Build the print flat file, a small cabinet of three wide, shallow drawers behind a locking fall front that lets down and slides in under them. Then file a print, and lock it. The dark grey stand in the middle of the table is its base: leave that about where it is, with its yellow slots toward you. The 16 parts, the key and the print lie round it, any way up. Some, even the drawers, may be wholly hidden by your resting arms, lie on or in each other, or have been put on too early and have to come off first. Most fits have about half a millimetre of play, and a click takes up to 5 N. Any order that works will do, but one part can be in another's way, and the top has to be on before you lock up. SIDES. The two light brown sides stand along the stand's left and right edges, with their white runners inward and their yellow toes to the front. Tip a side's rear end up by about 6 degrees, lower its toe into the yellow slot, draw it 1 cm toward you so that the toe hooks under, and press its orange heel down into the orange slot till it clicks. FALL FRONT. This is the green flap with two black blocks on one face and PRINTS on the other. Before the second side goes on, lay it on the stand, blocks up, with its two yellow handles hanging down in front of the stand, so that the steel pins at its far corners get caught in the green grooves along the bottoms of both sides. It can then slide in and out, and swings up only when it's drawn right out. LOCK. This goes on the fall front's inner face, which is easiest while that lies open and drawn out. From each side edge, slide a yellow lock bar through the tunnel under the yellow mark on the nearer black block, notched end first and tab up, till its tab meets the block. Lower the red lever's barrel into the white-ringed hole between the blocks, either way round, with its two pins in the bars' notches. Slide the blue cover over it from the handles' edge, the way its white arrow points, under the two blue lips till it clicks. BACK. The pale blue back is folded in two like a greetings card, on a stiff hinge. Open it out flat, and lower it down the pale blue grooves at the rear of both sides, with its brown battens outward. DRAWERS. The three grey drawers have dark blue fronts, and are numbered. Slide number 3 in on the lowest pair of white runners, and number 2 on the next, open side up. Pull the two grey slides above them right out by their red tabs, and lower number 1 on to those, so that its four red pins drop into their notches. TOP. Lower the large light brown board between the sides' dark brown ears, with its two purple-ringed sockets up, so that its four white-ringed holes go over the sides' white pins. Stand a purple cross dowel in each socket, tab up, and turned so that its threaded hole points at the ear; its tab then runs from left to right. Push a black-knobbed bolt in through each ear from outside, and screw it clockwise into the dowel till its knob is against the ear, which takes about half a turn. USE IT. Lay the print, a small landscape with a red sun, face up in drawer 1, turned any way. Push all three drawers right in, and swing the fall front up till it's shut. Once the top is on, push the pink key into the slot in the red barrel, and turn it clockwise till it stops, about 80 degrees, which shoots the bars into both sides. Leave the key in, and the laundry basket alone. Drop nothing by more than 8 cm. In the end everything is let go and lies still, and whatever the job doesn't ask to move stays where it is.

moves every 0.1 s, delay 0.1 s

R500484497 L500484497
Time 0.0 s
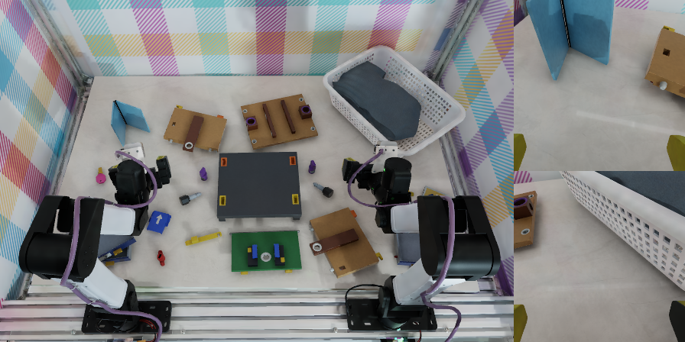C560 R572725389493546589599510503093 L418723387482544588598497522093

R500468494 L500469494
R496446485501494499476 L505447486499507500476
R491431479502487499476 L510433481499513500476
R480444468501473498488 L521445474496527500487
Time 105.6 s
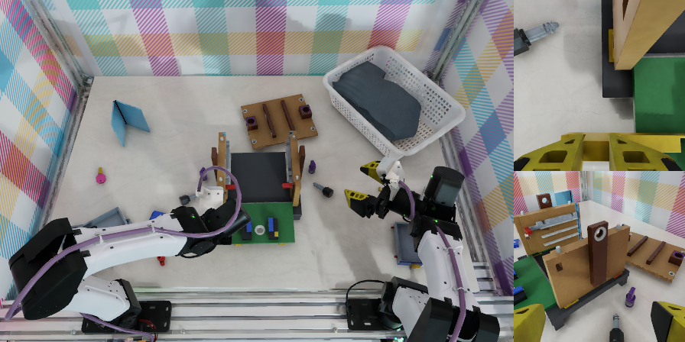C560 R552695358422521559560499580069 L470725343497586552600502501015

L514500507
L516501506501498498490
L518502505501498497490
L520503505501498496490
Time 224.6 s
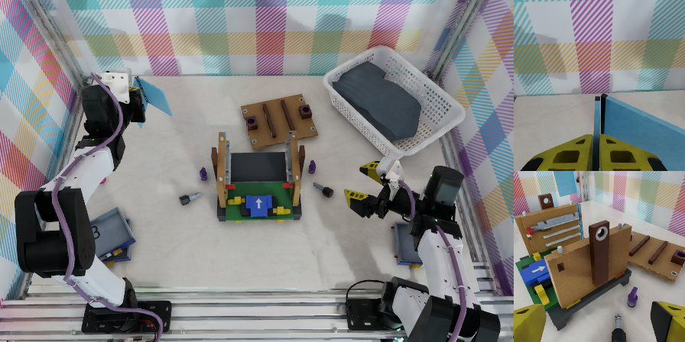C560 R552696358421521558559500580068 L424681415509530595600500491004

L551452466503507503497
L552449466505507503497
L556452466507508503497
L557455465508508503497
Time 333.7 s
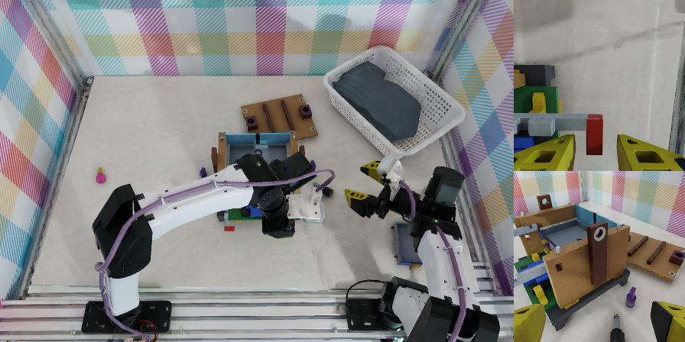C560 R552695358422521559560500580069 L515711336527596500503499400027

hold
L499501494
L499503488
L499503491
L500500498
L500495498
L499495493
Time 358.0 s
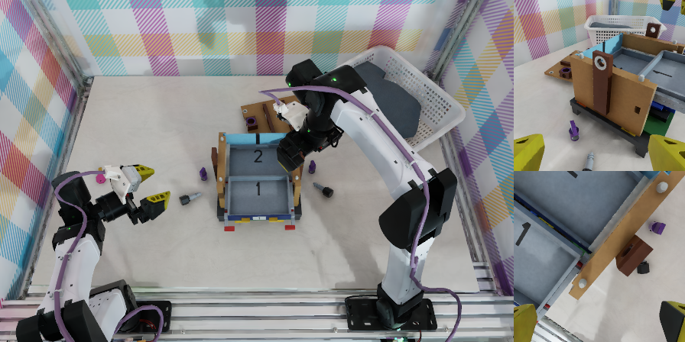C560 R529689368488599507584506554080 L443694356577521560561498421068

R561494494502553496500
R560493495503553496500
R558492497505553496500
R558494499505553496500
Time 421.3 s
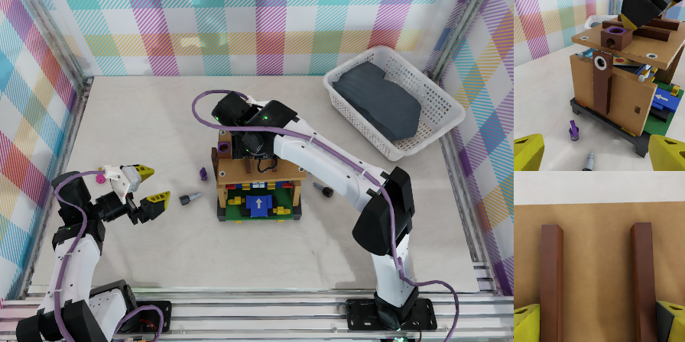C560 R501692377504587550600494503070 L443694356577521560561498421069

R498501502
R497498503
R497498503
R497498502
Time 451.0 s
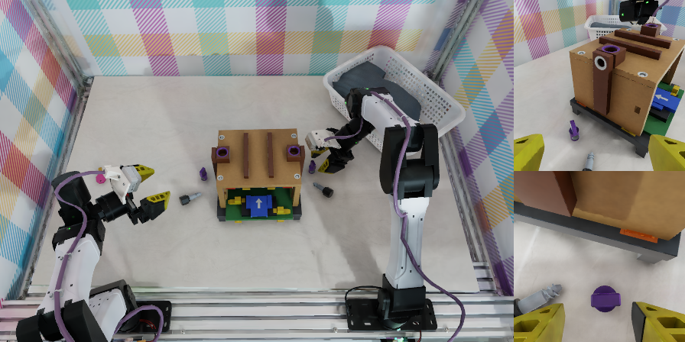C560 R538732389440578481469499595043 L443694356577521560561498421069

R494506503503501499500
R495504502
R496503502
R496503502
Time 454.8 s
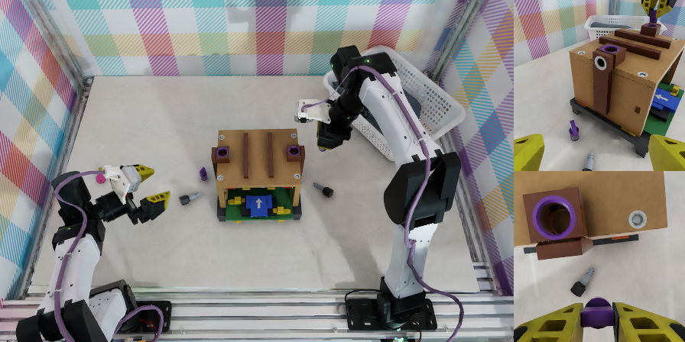C560 R535693381474596503519502598018 L443694356577521560561498421069

R493468489509553485490
R493463489515553492490
R493462491519553496490
R493467495521553502490
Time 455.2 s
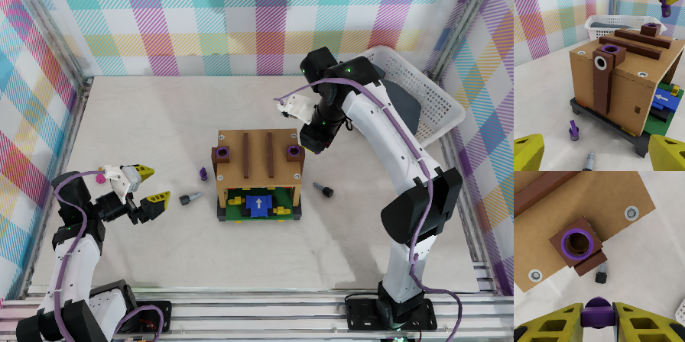C560 R530682373489597520560490580018 L443694356577521560561498421069

R491470499522552506490
R489471504524551512490
R486468508527550516490
R485471513528548521490
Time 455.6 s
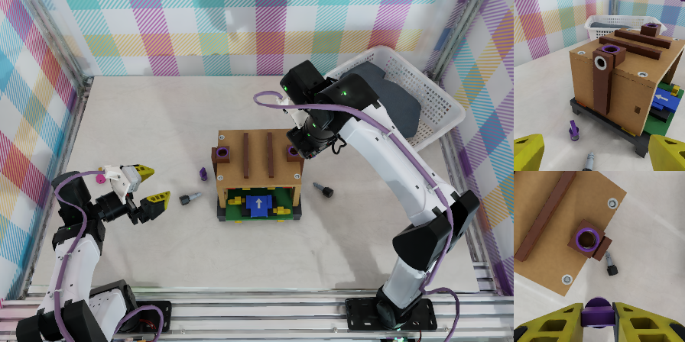C560 R526674366497592539588483545018 L443694356577521560561498421069

R484473517529547525490
R488492531524537521490
R490507544519527517490
R492514545515517511490
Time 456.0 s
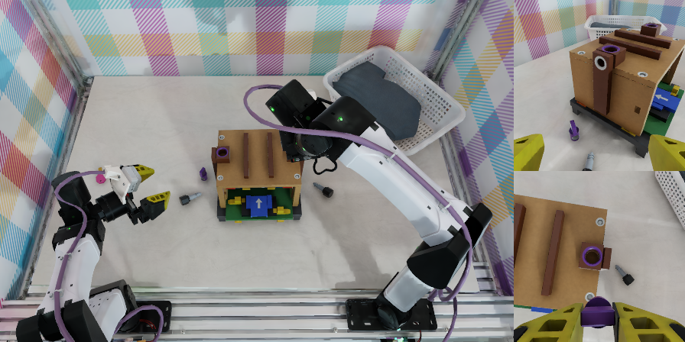C560 R522673367499584555599493511018 L443694356577521560561498421069

R493513541513511508490
R492506533512507506490
R492503527511505504490
R493502523510505504490
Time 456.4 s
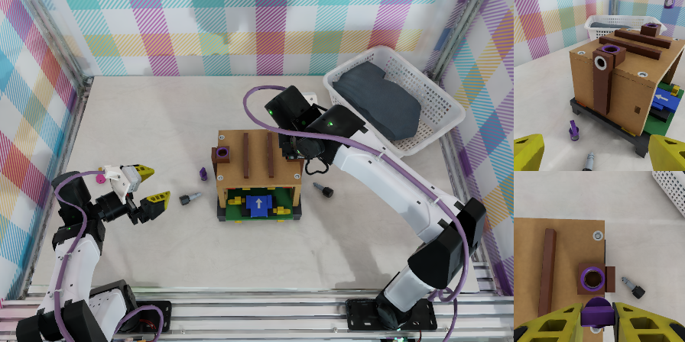C560 R522679372499582557600497505018 L443694356577521560561498421069

R495504521509504503490
R496505519508504503490
R497504518508504503490
R497503518509504503490
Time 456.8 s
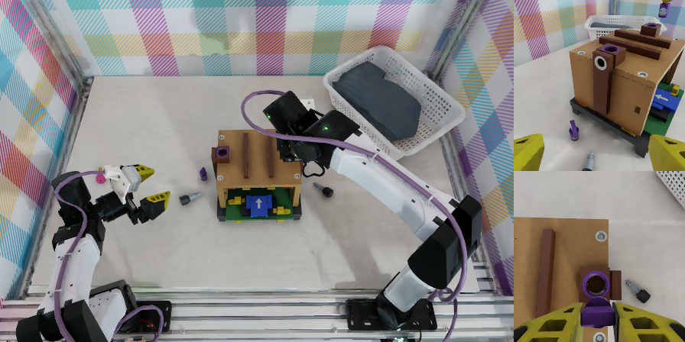C560 R521684373500582557600497505018 L443694356577521560561498421069

R497502517509504503490
R497497517509504503490
R497492517509504503490
R497489517509504503490
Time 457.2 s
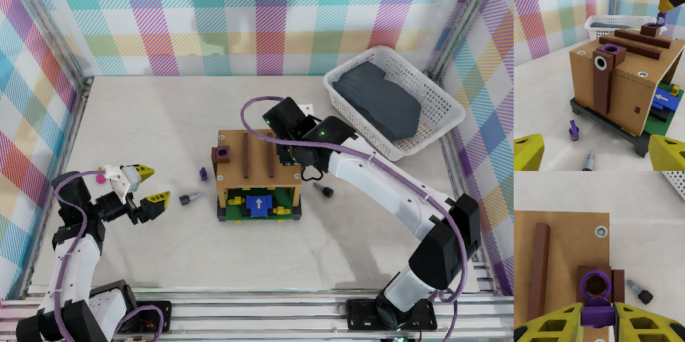C560 R521688373500582557600497505018 L443694356577521560561498421069

R498490516509504503490
R498490515509504503490
R499490515508504503490
R499491513507504502490
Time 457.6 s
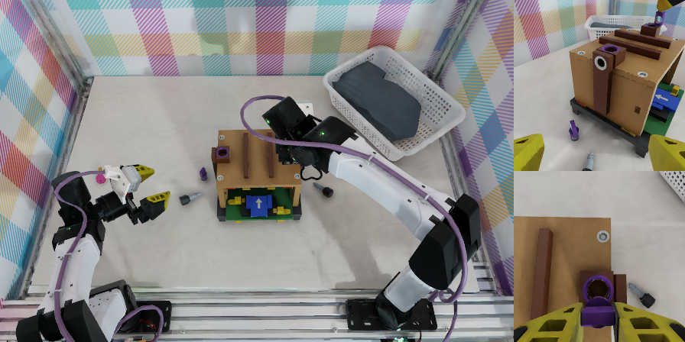C560 R521687375499580560600498504018 L443694356577521560561498421069

R499493510505503502490
R499495507504502501490
R499498504
R499499502
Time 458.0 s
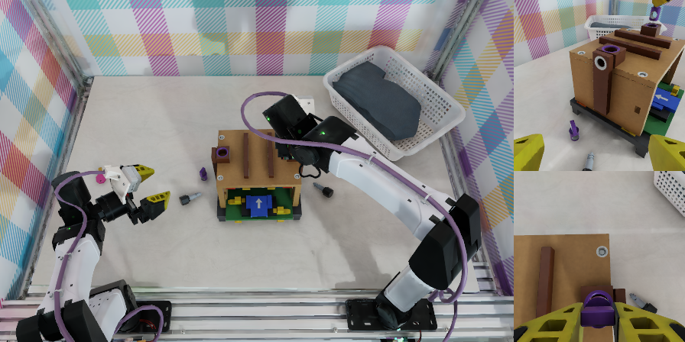C560 R521685377500577564600499501018 L443694356577521560561498421069

hold
hold
hold
hold
R499502499
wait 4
R499504500
R499507500498500500490
R499507500
R499507500
R499507500
R499507500
R499507500
R499506500
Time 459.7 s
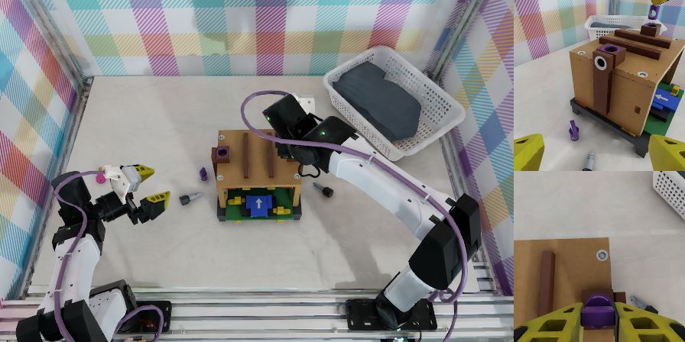C560 R521685378500577564600500500018 L443694356577521560561498421069

R499506500
R499506500
R500504500
R499502499
hold
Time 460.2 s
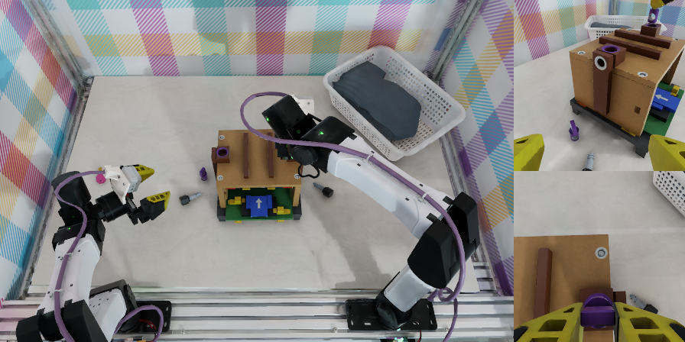C560 R521686378501578563600499500018 L443694356577521560561498421069

hold
hold
R499502500
R499504500
R499506499
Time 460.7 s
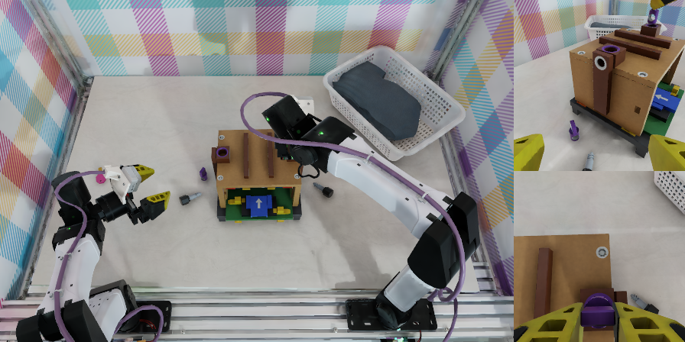C560 R521687377500578563600499501018 L443694356577521560561498421069

R498506500
R498504498
R498501497
R500499500
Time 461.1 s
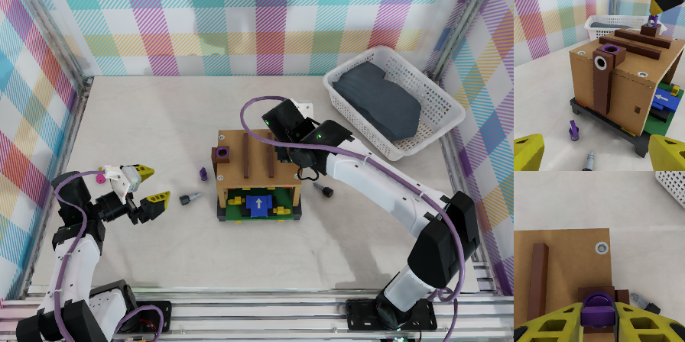C560 R521690377501578562600499500018 L443694356577521560561498421069

R502497503
R499497503
R496497501
R497499501
R497501501
R498504501
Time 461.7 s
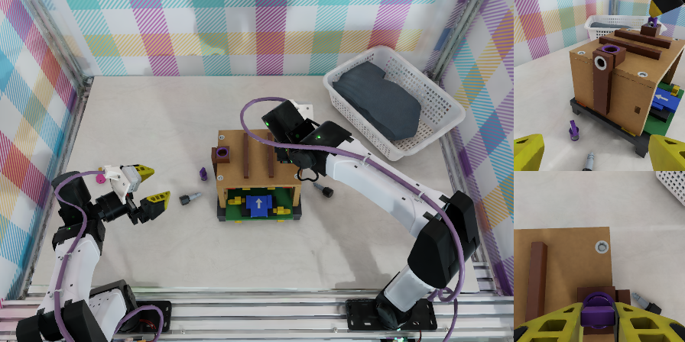C560 R521691377501578562600499500018 L443694356577521560561498421069

R499505501
R499505501
R500503501
hold
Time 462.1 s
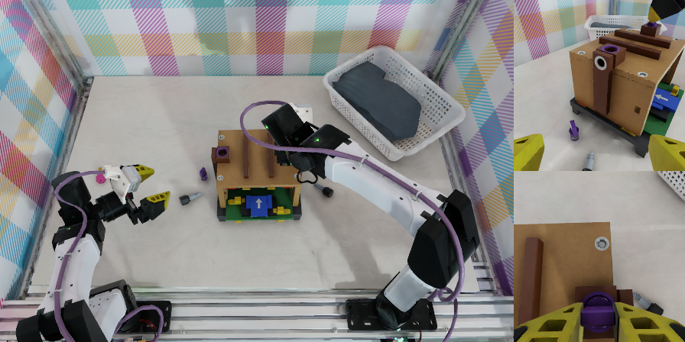C560 R521694377501578562600499500018 L443694356577521560561498421069

R499497500
R499495500
R499495500
R499495500
R499495500
R499495500
R500496500
R500496501
R500496501
R500496501
R500496501
R500496501
R500498500
R499500500500500500490
R499500500500500500524
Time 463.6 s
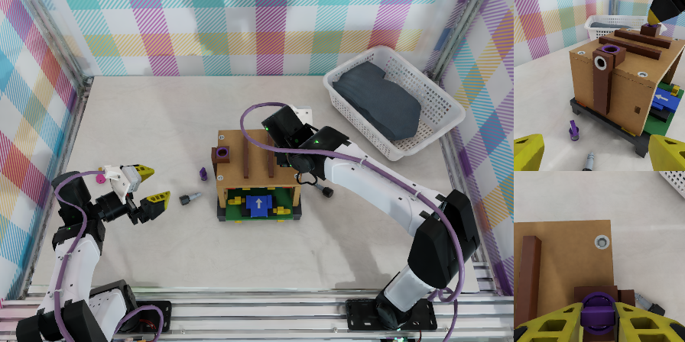C560 R521694377501578562600499500018 L443694356577521560561498421069

R500500500500500500524
R500500501500500500519
hold
R502502498
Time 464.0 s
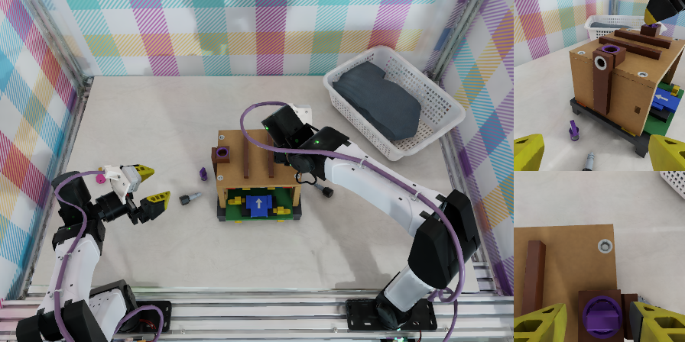C560 R520694378500577563600500500041 L443694356577521560561498421069

R502502497
R502494493
R503486489
R504481487
R503475487
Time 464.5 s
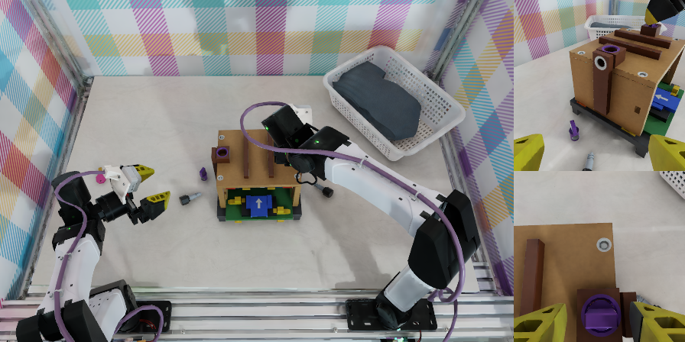C560 R520693377500578563600499501041 L443694356577521560561498421069

R503479489
R504487492
R505494494498501498500
R505496495499501498500
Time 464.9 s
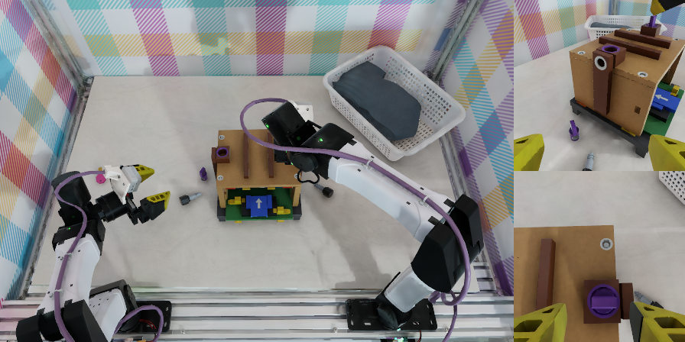C560 R520689375499578563600500501041 L443694356577521560561498421069

R504495496
R503494496
R503494497
R502494498
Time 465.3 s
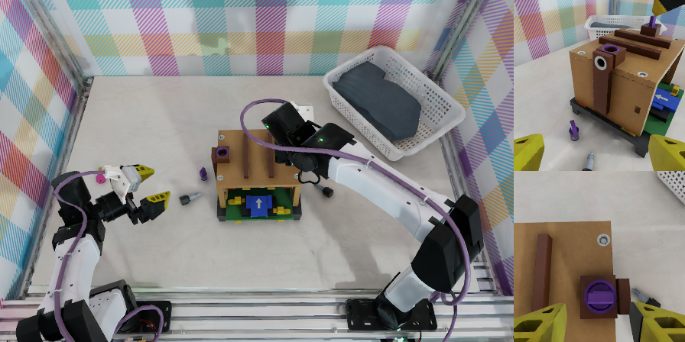C560 R520688375499578562600500502041 L443694356577521560561498421069

R503497499
R502498500
hold
hold
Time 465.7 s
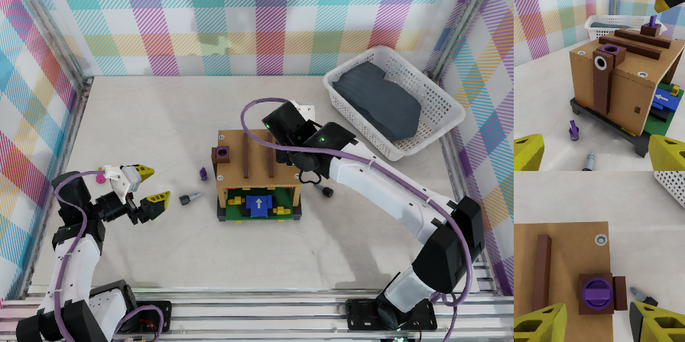C560 R521687374500578562600499501041 L443694356577521560561498421069

hold
hold
R510504494495492506528 L505510507497496503464
R521507487491484513528 L509521514493492506464
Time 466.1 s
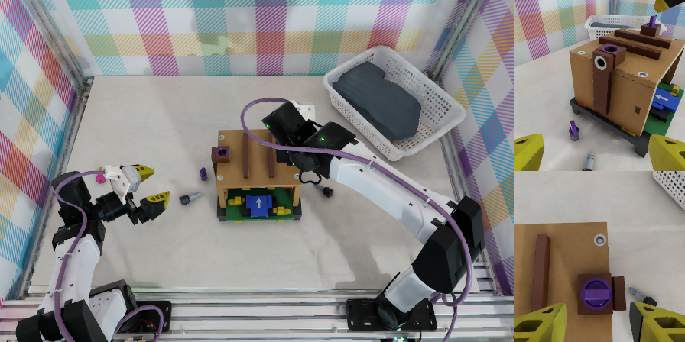C560 R521687374500578562600499501054 L443694356577521560562498422052

R533513479494472520514 L514536526488485511481
R535516476500463526500 L514548536485478514500
R524516476512455527500 L510553543484473516500
R512511480523451527500 L505554548485469517500
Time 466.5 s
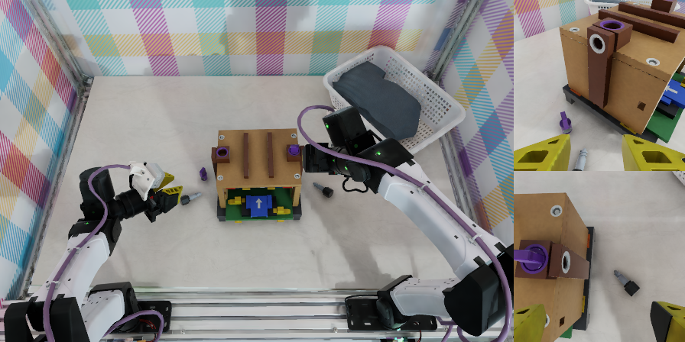C560 R542692366475579556597519516068 L453707362570540559567493426033

R504505483535451523500 L499546547488469517500
R502498485544452519500 L498531548494470516500
R501492485550456514500 L495512547500474513500
R502487486553460510500 L496504542503478509500
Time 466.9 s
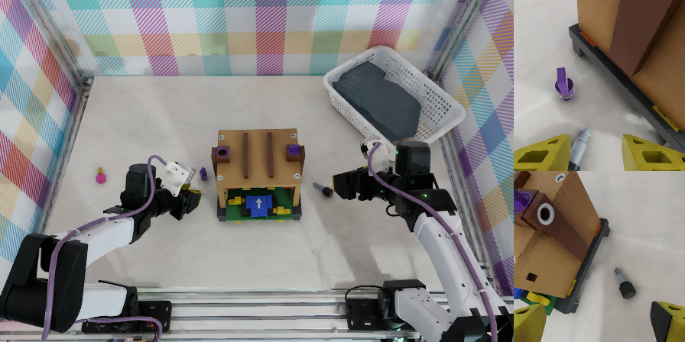C560 R552700361445556562583527549068 L457725370548564561582493443033

R498484486549465507500 L493497531505484505500
R496483486544470504500 L493493523505489503500
R491483488533476502500 L494490518506492501500
R490488489522482502500 L497488516506495501500
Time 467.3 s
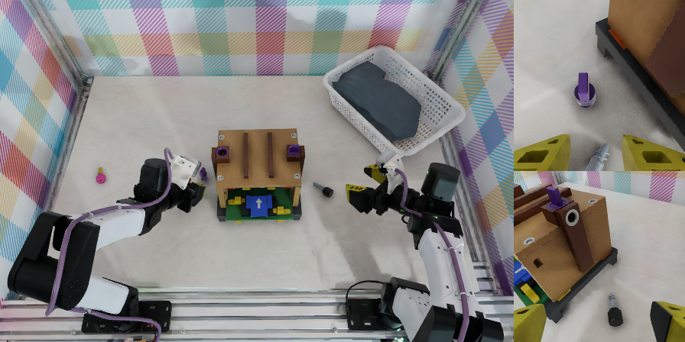C560 R555697360430530565570508571068 L456727374539566564587496451033

R490493491513486502500 L498490514506496500500
R492499492508490503500 L499490514506496500500
R494503492505492503500 L500491512505497500500
R494505493503493503500 L500493508504498500500
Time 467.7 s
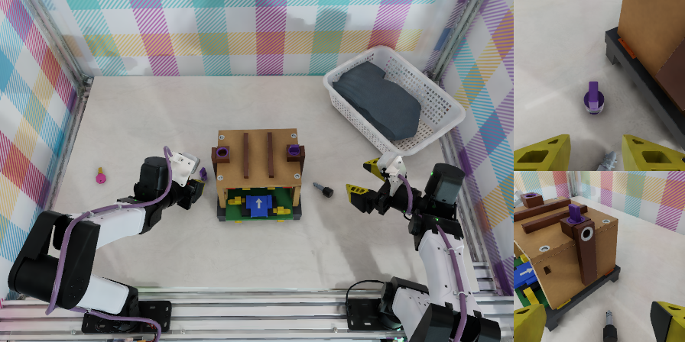C560 R554695360426524563565500576068 L455726376536564568589498454033

R495504493502494503500 L501496504
R495500495502495502500
R497498496502496501500
R498499498 L500502499
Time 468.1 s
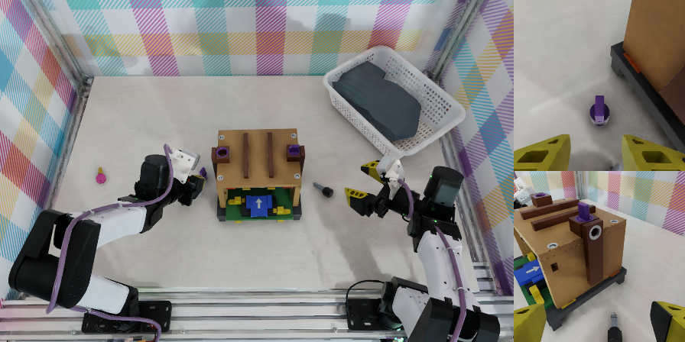C560 R552695358423522560561499579068 L455724378536562570589500455033

L500502498
L500502498
L500502498
L500502498
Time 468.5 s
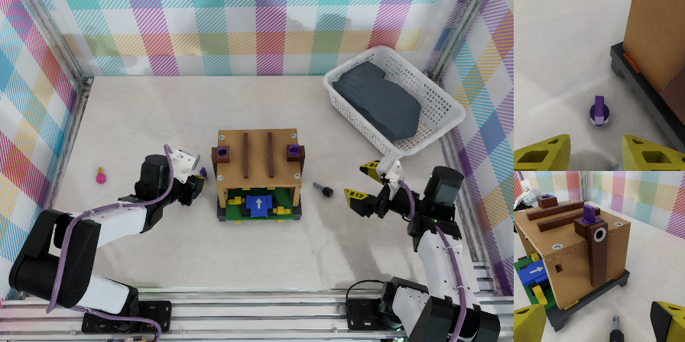C560 R552695358422521559560499580068 L455724378536562570589500455033

L500501498
L500502498
L500502498
L504507505
L507511510
L508512514
L508504517502500498500
L506495517504499497500
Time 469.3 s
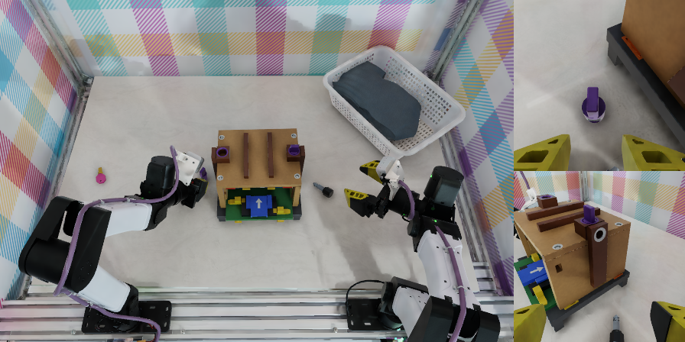C560 R552695358422521559560499580068 L457731379536566566589498454033

L506494516504499498500
L505496514504500498500
L505498513503500499500
L505500512
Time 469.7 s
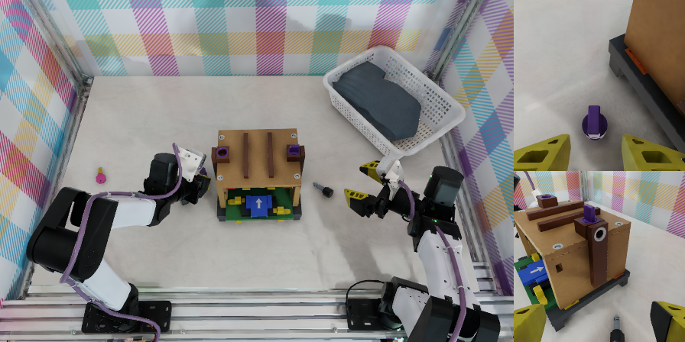C560 R552696358422521559560499580068 L458732382536564567589498454033

L505499513
L505498513503499499500
L503496510503499499500
L502495508
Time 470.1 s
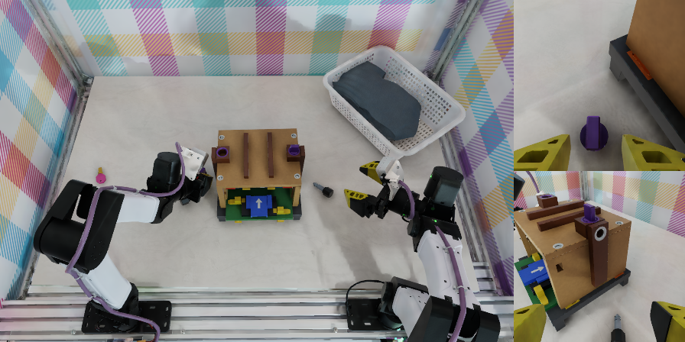C560 R552696358422521559560500580068 L459733384537564567589498454033

L501494507
L501495506
L501496506
L501496506
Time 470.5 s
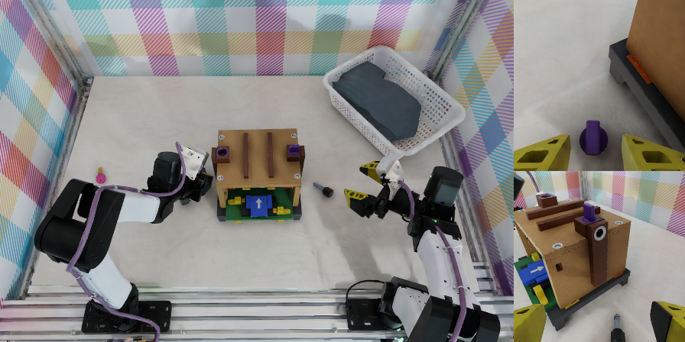C560 R552696358422521559560500580068 L460732384537563568589498454033

L501497505
L500498503
hold
hold
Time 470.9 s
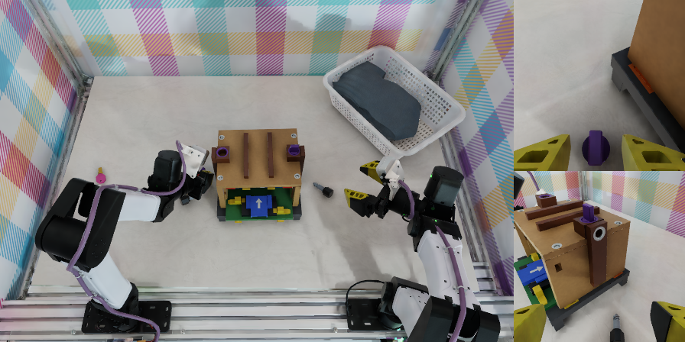C560 R552696358422521559560499580068 L460732385536562569589498455033

hold
L500500500500500500466
L500500500500500500466
L500500500500500500488
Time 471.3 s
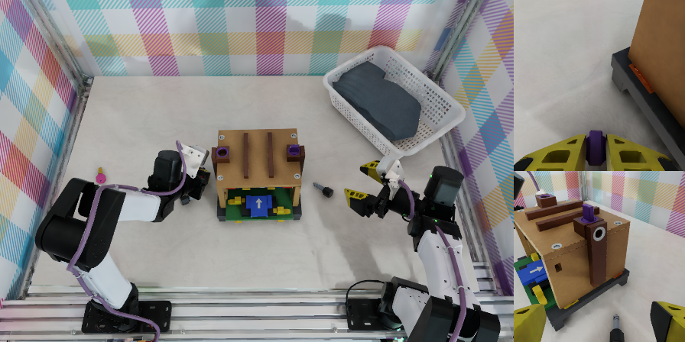C560 R552696358422521559560499580068 L460732385536562569589498455007

L500500500500500500493
L500500500500500500493
L500500500500500500493
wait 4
L500491500
L500482500
L499471498499501500493
L497463493499502501493
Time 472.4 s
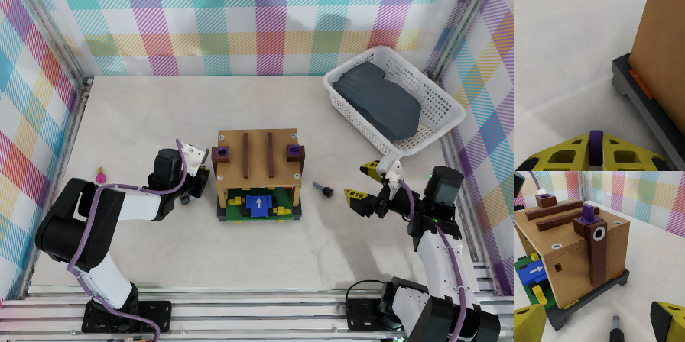C560 R552696358422521559560499580068 L460729386536562570589499455007

L499451489495513507493
L501447484490525513493
L504443478486537516493
L504446468483544516493
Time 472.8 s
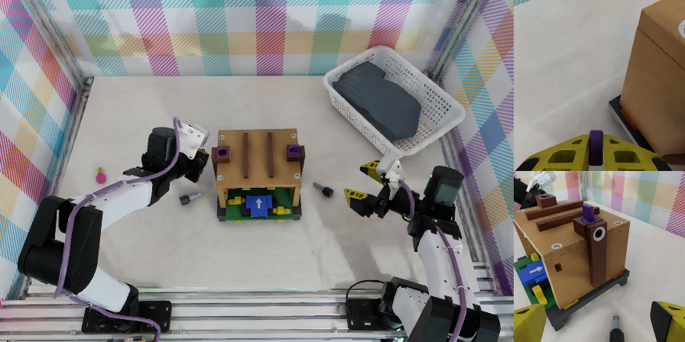C560 R552696358422521559560499580068 L462707391541562566582507443007

L505451455481549513493
L508454448480553510493
L509459445480553503493
L510460443480553498493
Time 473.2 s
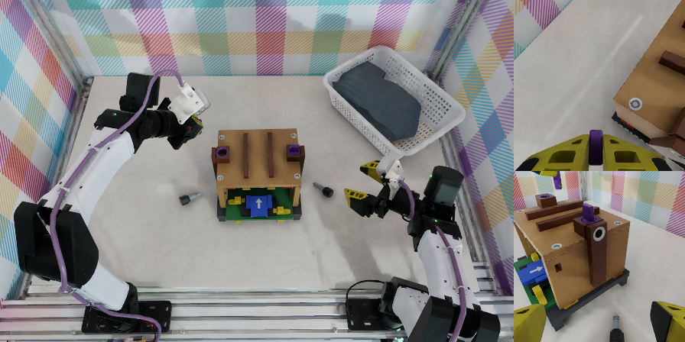C560 R552696358422521559560499580068 L464681392555570545550515415007

L518463441482548491493
L527463442485544485493
L534489445485532486493
L537510454485521489493
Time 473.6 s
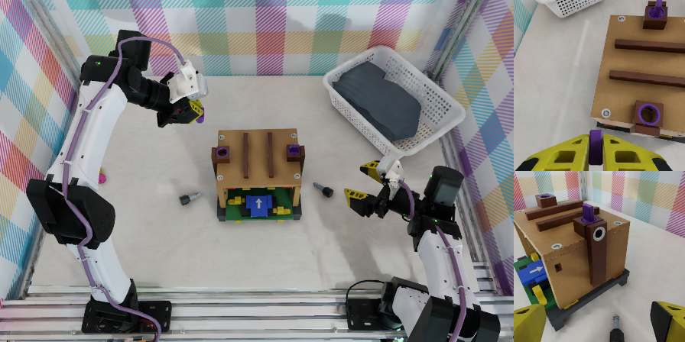C560 R552696358422521559560499580068 L469669387571569518514512402007

L532521462486512492493
L524520470488508494493
L512511481493504494493
L507503485495502493493
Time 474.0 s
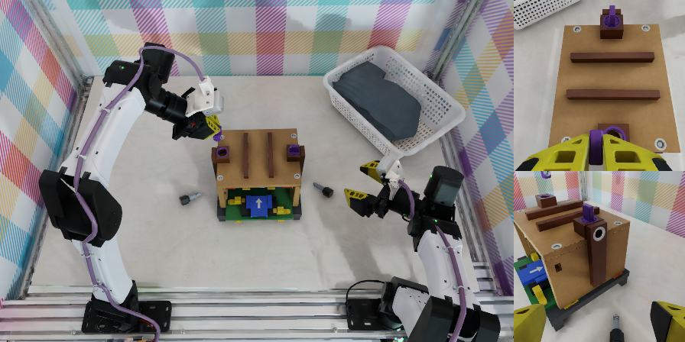C560 R552696358422521559560499580068 L477678380572569504504503400007

L505503485496502493493
L503502484496501494493
L502500483496501494493
L502498483497501494493
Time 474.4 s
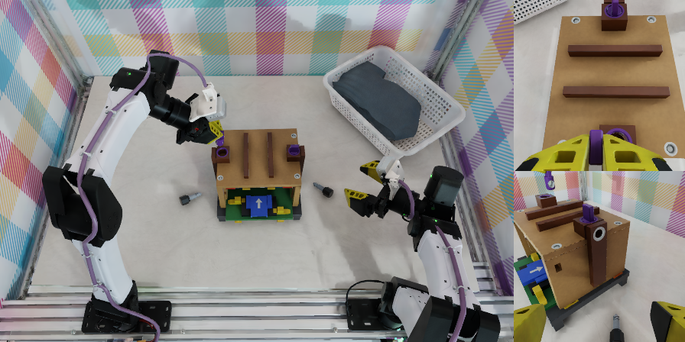C560 R552696358422521559560499580068 L477684381572569504504501400007

L501497483497502494493
L501499482497502494493
L501495482497502494493
L501495482496502494493
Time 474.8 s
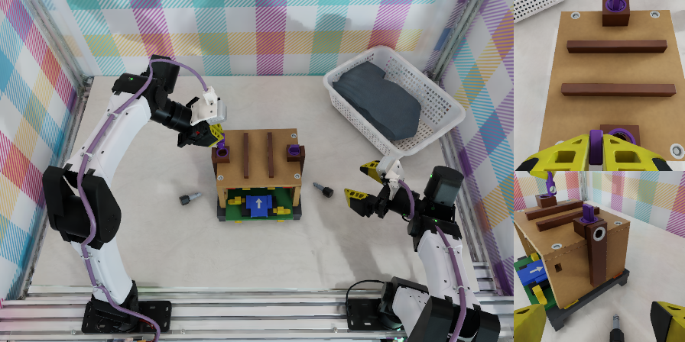C560 R552696358422521559560499580068 L478685381573568505504503400007

L501495482495502495493
L501495482494502495493
L500495482494502496493
L500495482494502496493
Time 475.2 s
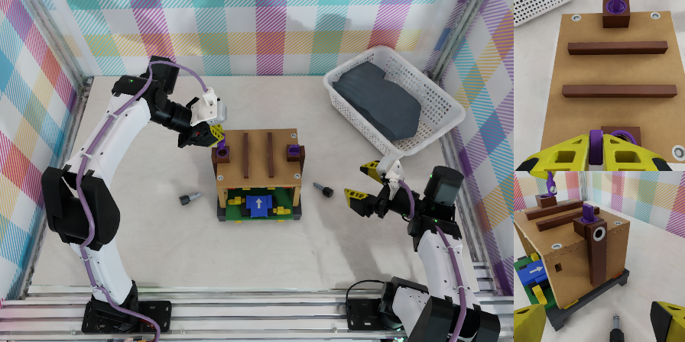C560 R552696358422521559560499580068 L478685381574567505504503400007

L500495483495501496493
L500495485495501497493
L500494490497501498493
L501496494
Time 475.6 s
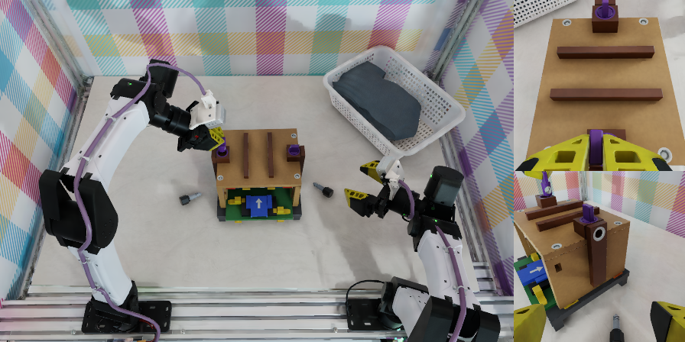C560 R552696358422521559560499580068 L478684378576565503503501400007

L500498496
L500498498
L499498500
hold
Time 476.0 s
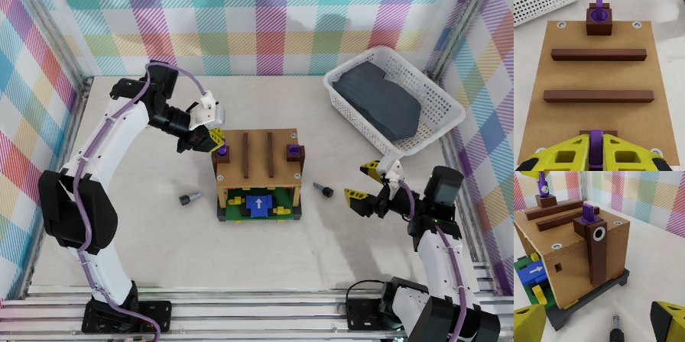C560 R552696358422521559560499580068 L478684377576565501503499400007

hold
L500498501
L500498501
L500498502
L500498501
L500498501
L500498501
L500501501
L499504501
